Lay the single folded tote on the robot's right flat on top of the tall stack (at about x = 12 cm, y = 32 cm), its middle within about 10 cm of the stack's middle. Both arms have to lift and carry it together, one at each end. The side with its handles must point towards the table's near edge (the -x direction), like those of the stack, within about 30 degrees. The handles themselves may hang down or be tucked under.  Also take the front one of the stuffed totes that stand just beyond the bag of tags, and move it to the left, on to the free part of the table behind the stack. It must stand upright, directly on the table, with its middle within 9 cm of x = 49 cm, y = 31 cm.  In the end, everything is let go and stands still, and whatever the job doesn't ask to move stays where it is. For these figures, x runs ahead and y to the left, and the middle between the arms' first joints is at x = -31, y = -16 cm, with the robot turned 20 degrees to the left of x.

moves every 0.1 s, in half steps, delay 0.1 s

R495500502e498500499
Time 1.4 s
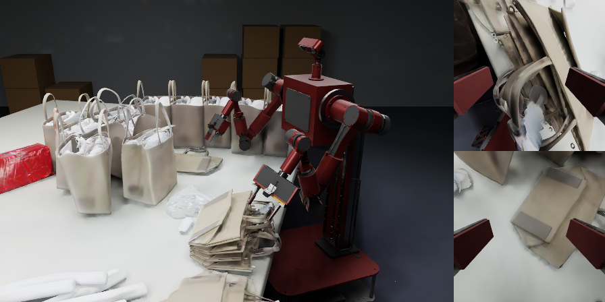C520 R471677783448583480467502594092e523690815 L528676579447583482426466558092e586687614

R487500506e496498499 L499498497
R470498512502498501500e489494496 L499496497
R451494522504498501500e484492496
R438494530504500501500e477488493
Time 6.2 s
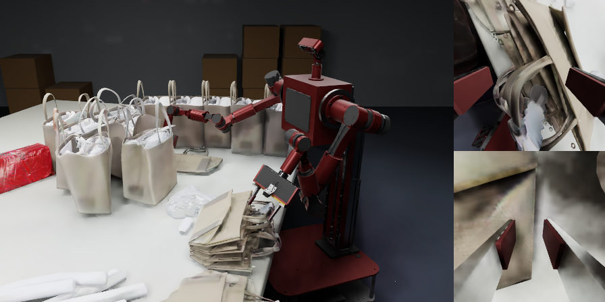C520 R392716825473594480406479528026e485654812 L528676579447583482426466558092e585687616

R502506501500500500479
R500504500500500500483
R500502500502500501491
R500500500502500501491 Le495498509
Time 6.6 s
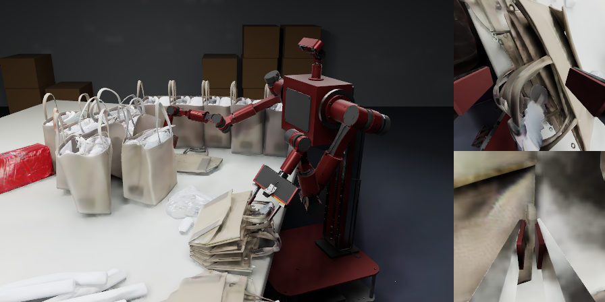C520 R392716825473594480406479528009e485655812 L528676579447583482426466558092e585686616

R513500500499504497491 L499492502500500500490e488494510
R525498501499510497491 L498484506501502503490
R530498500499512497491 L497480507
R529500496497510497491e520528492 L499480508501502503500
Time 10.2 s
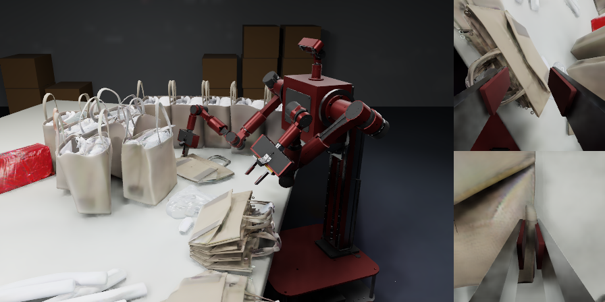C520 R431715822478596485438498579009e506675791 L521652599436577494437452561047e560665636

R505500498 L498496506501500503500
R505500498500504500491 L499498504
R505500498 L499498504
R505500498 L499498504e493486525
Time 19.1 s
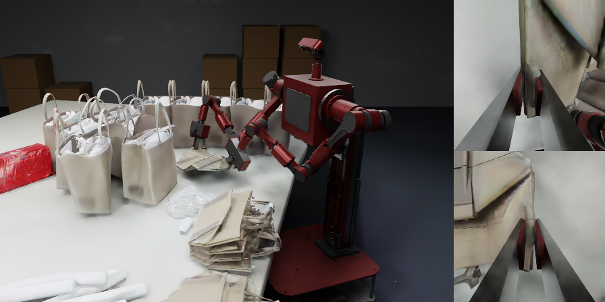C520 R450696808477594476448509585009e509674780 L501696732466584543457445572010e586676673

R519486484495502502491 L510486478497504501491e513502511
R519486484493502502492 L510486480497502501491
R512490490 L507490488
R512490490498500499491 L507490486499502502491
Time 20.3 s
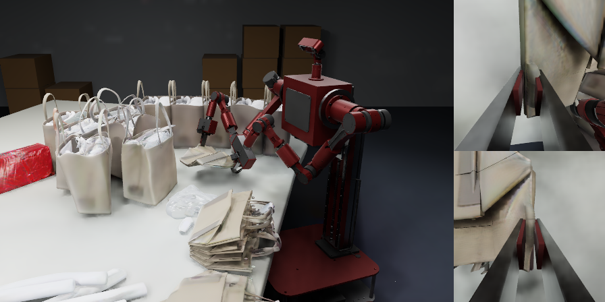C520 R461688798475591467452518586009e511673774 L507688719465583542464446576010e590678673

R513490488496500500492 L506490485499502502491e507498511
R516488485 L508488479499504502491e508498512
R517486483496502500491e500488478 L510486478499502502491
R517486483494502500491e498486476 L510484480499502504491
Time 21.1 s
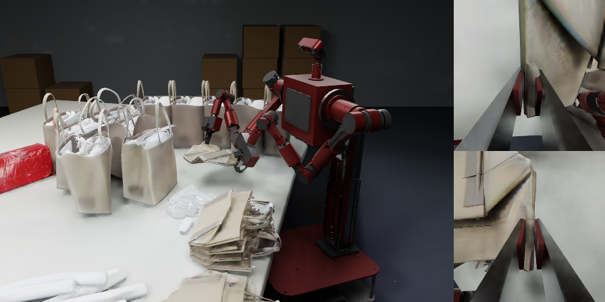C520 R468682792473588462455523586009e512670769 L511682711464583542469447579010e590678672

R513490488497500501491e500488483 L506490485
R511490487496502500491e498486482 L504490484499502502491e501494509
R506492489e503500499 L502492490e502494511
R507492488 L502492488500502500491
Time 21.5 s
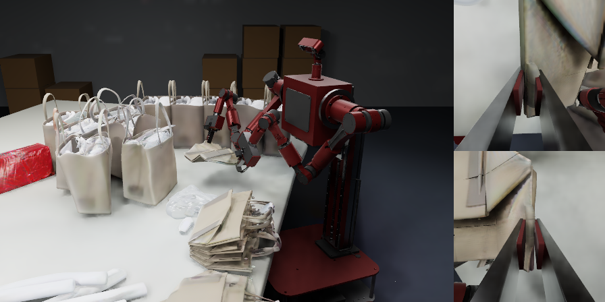C520 R470680788472587459456526586009e512669766 L512680707463583542471447580010e589678672

R513490483498502499491 L503488480
R509492488e503500497 L501492485e496498499
R509492488496500500491 L501492485499502502491
R513488483 L504488478497504503491
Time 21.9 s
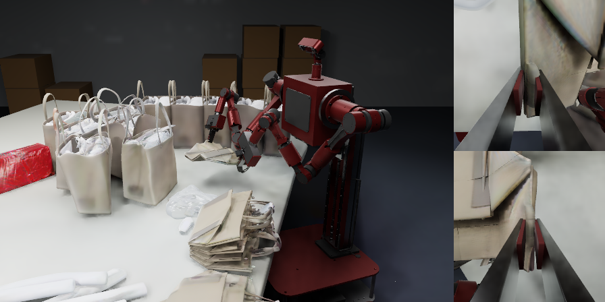C520 R472678786472586458457528586009e513669765 L512679704464583542472447580010e588678672

R506492489e503500497 L503492486e494498498
R507492488497502501491 L501492485
R513488483496502500491 L503488480499502502491
R514486480496502500491 L503484475499504502491
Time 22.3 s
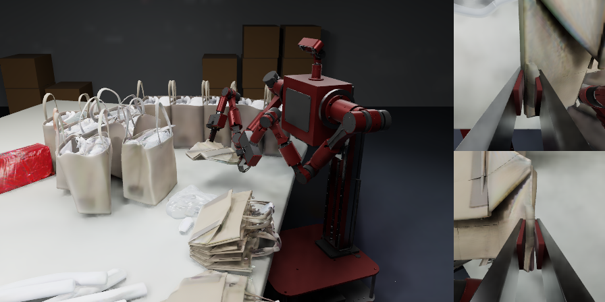C520 R474676783471585457458529586009e514669764 L513677701463583541474448581010e587677671

R509492486 L502490484
R507492486498502499491 L498492482500502500491
R507490481 L496490477498504499491
R508488478500502500491 L496488475
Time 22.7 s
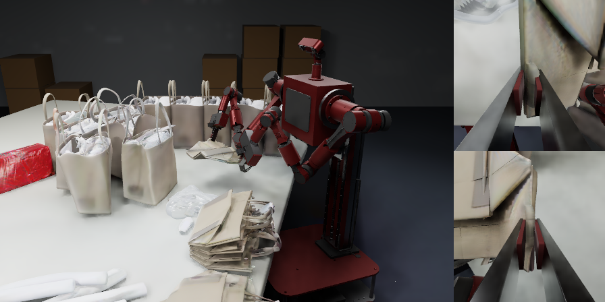C520 R476674780471585456460531586009e515668761 L513674696464583542476448582010e585676670

R508488478500504500492e510476461 L496488475500504500491
R507488477e510470457 L495488474
R507488477498504499491 L495486474498504499491
R508488478 L496486475
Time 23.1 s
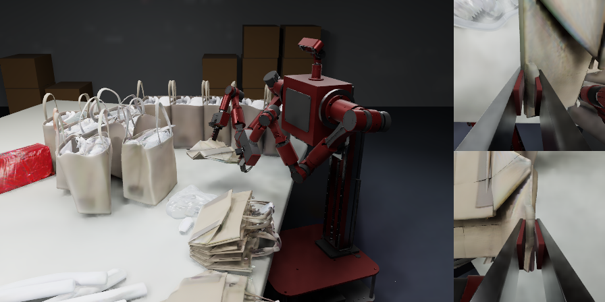C520 R478672775470585456462532587009e517664755 L512672691466584542478449583010e581675668

R508488478500504500491 L496486475498504499491
R506492485e510478467 L498492482
R504494484e511472466 L496492483
R503490480500504500492 L493490478500504500491
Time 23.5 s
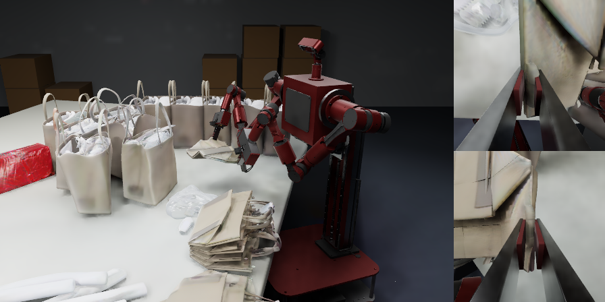C520 R479670771469585457464531588009e519661749 L512670686467584542480450584010e577673666

R504490478 L491488473
R504490478499504497492 L491490473498504499491
R504490478 L492490476
R504490478500502500491e520476469 L492490476498504499491
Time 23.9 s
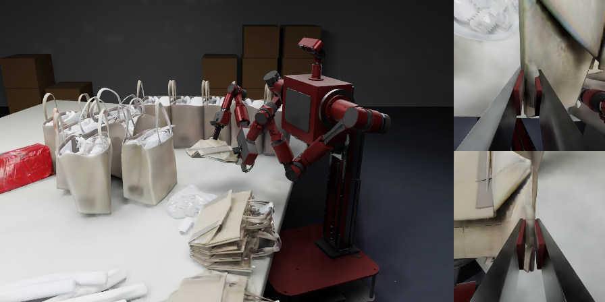C520 R480668767468585457467532589009e523657744 L510668681468585543482450585010e573670664

R504490478500504500491e523476466 L493488474
R505488476 L493488474501504498491
R504492484 L494492483
R504494484500502500491 L494492483498502499491
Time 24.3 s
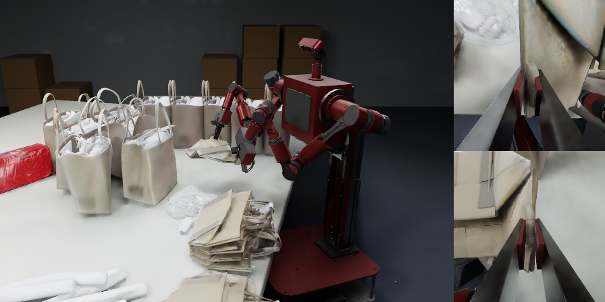C520 R481666762468585458469533589009e527653738 L509666676471585544484451585010e570668661

R503492480 L493492478498504499492
R505490476500502500491 L493490474
R504490478500504500491 L493488474500504500492
R504490478500504500492 L492488476
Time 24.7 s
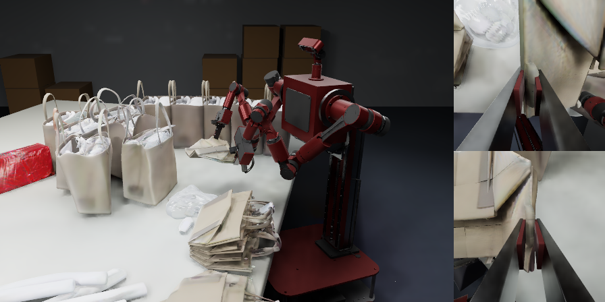C520 R482664758467585459472533590009e531652735 L507664672472585544485451586009e566666658

R505490476 L490490475498504499492
R505490476501502498492 L491490473
R504490478501504498492 L493488474498504499492
R503492486e509506499 L496492483
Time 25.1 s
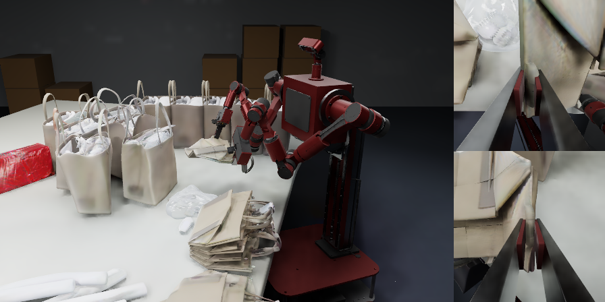C520 R482662754466585460475533591009e535650732 L505662666474586544487452587009e563664654

R504494484e508508501 L494492483
R503492482500502500492 L494492476500504500492e485494471
R505490476498504499492 L493490474e485492467
R504490478 L493490474498504499492
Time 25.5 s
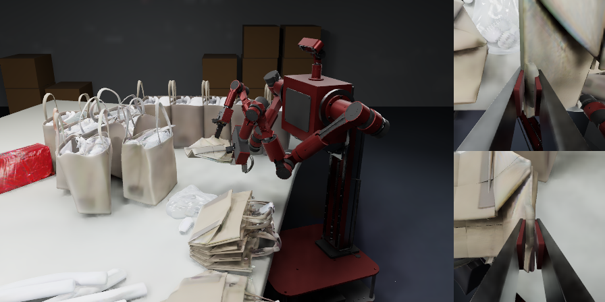C520 R483660750466585460477533591009e538649730 L504660662475586544489452587009e560662650

R504490478500502500491e517502496 L493490474
R504490478500504500491e516506497 L493490474498504499492
R504492478 L493490474
R505492476501504498492 L493488474498504499492
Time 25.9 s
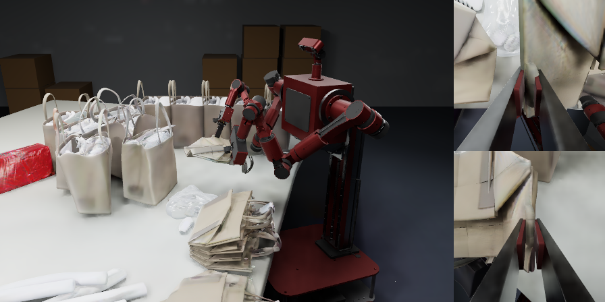C520 R484658745465585461479534592009e542649729 L503658657477587544491453588009e557660645

R504494484 L494492481
R504494484e506506502 L494492481500504500492
R506492479500502500492e510508502 L496492477
R505492476 L495490474498502499492e490492464
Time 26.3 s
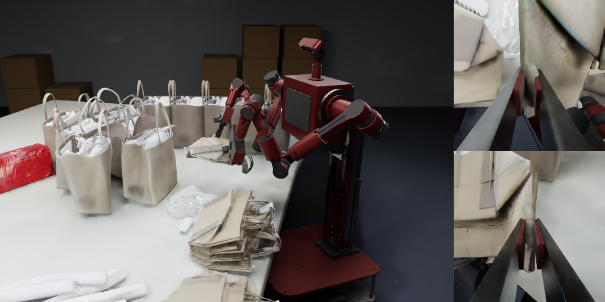C520 R485656741465585462482534592009e546648727 L501657652478587544493453588009e555657641

R504492478500504500491 L495492473496504499492e489490462
R505492476 L494492470
R505492474499502497492e508506501 L493490472498504499492
R507490475499502497492e503510503 L495490473
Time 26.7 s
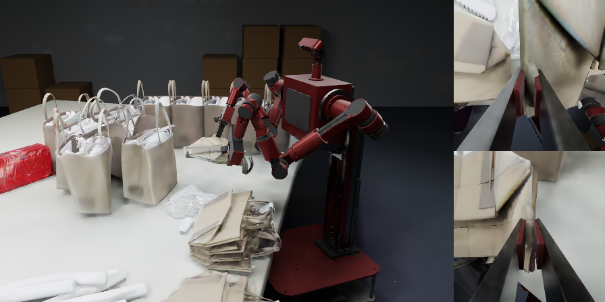C520 R486654736465585462484535592009e550648726 L500655646480588543494455589009e553655635

R504492478500502500492 L495490474499504497492
R504494484 L496494482
R504494482500502500492 L496494482e495494468
R507494477499502497492e503508503 L498494476498502499492e495494462
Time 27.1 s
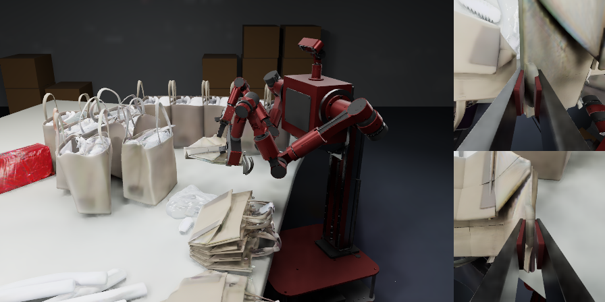C520 R487653732464585462486535593009e551649726 L499654642482588543495455589009e551653631

R508494473e498512506 L498492471496504499492
R505494476501502498491 L496492471496502499492
R505492474 L498492471496502499492
R506492472498502499492 L497492473497502497492
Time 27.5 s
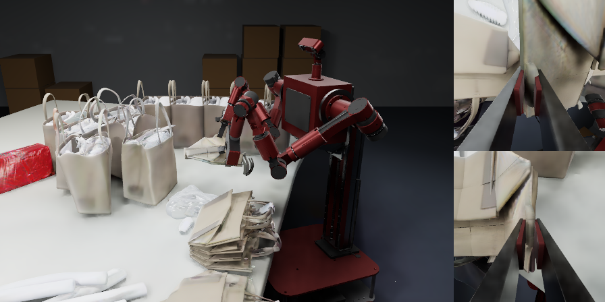C520 R488652726465586462489536593009e552650726 L499652636484590542497457590009e550651624

R508492473e500508504 L495490473497502497492
R507492475499502497492e493512506 L498490471496504499492e496488460
R503496486 L499494480e501494464
R504496482 L499496480
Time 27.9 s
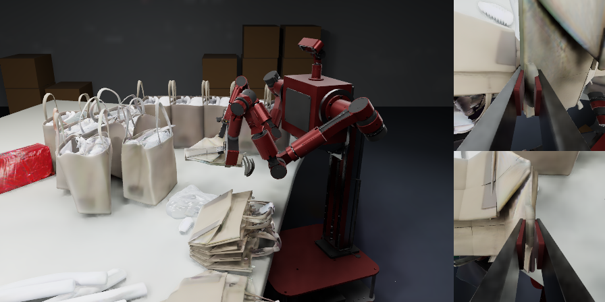C520 R489650721466586462491537592009e554650726 L498651631487591540497459591009e548648618

R505494476498502499492 L498494476496502499492
R506492472499502497491e497506503 L498492471
R508494473499502497492e492510505 L498492471496504499492
R507496475 L498494471e500486461
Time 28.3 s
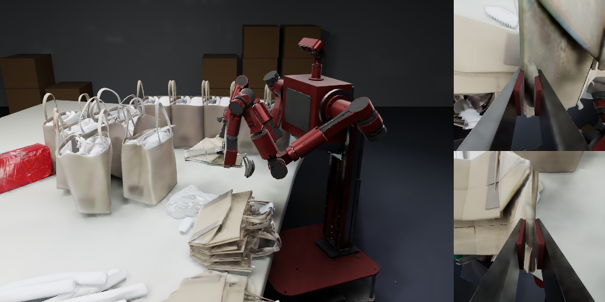C520 R491649716466586462494538592009e555650726 L498649626488592538499461592009e548646613

R505492474498502499491 L498492471499502497492e501486458
R506492472499502497492 L498492471497502497492
R508494473499502497491e492506504 L497492473496502499492
R506496483e484512509 L499496480
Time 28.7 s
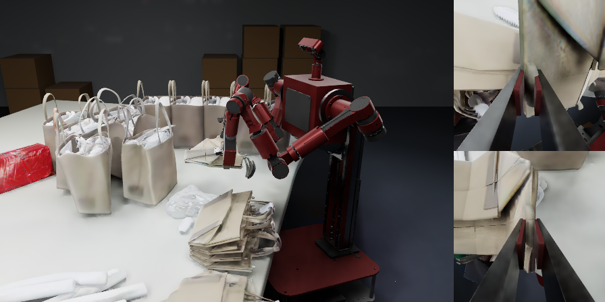C520 R492647710467586461496539592009e556649725 L497648620490592537500463593009e548643606

R504496484500500500491 L499496480498502499492
R505494476501502498491 L498494476497502497492
R506494472499502497491 L500492472497502497492e504482461
R508494473e495504502 L500492472496504499492e505484457
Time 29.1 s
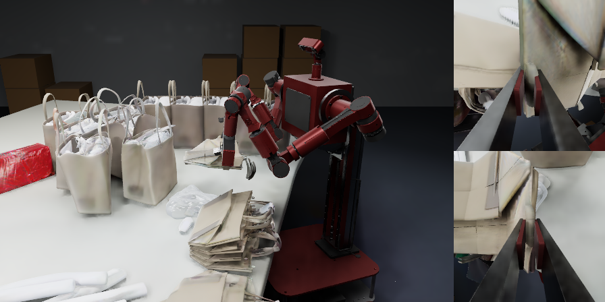C520 R493646706468586462497540592009e555650726 L497647615492593535500464593009e548640602

R508494473498502499492e490506505 L500494470
R505494474 L498492471498502499492
R508492473499502497492 L498492471497502497492
R508492473 L500492472
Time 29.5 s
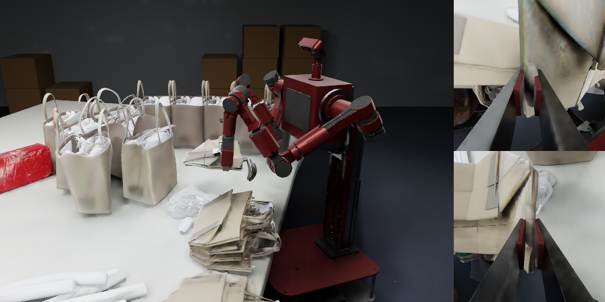C520 R495645700468586461500541591009e555650726 L497646609494594534502466594009e548637596

R504496482e488504504 L499496480498502499492
R504498482500502500491e485508507 L501498481e506488472
R506498479 L500496477496502499492e508486467
R508496473499502497491 L502496471
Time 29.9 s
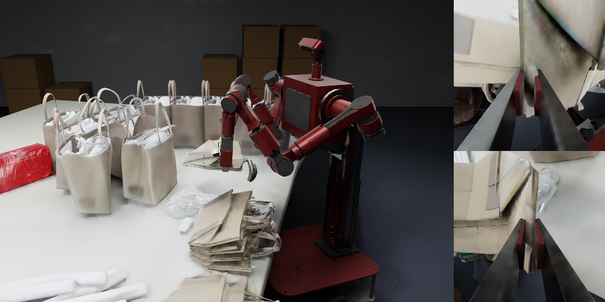C520 R496644696468587461502541591009e555650725 L497645605496594533503468595009e549635591

R508496473 L502494473496502499492
R508494473499502497491e494500500 L502496473497502497492
R508496473e489502502 L500496472
R507496475 L500496470496502499492
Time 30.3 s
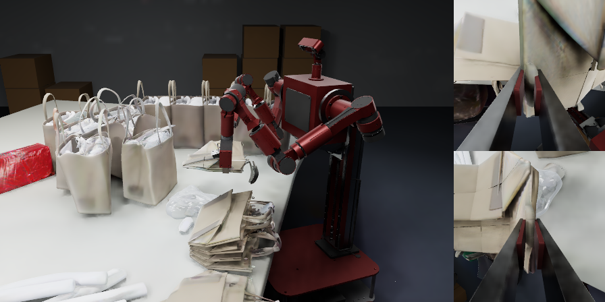C520 R498643690469587461504542590009e556648724 L497644599498595531504470595009e550631587

R508496473498500499491 L502496471
R505498481 L501496481
R507498481500502500491e490504503 L503498482498502499492
R509498476501502498491e488504504 L505498476496502499492
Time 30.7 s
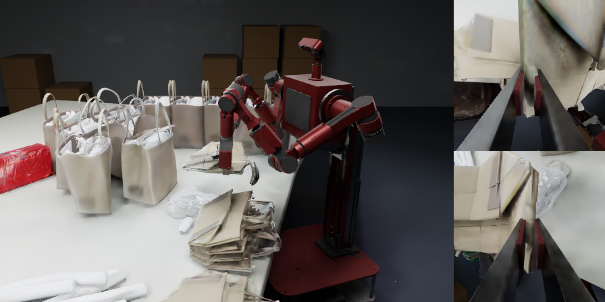C520 R499642685469586460505543590009e556648724 L497643594499596529505471596009e551629583

R507500475 L504498472496502499492e510486474
R510500474498500499491 L503498474e510486474
R510498474 L504498472496502499492
R510498474e494498500 L504500472
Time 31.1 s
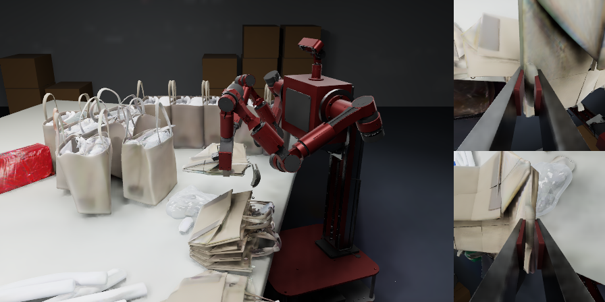C520 R501642680469587460507544590009e556648724 L498643589500596527506473596009e552627579

R510500474499500497491e489500500 L503498474496502499492
R507500475 L504498472
R507498481 L503498482
R507498481500502500491 L503500482498500499492
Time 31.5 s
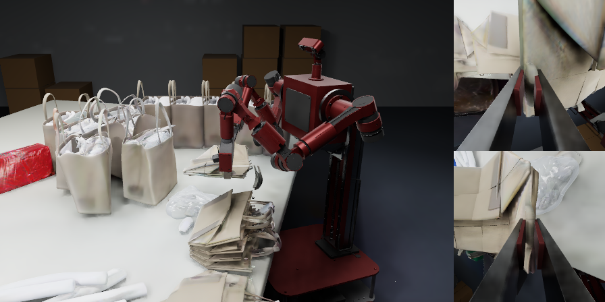C520 R502642675471587460508544589009e556647724 L499643583501597525507475597009e553625576

R509500476e494500500 L505500476497502497492
R510500474498500499491e491500501 L506500472
R507502475 L506500472496500499492
R510502474501500498491 L504500472
